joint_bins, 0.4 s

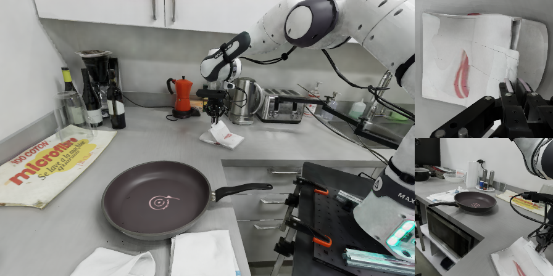R joints -31 58 0 -68 -1 121 57, 628 -376 85, -8 4 -100, 100 5 -8, 9. Camera 273 515 482, 36 -82 -46, -90 -43 7

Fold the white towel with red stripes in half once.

128 128 128 128 128 128 128 1
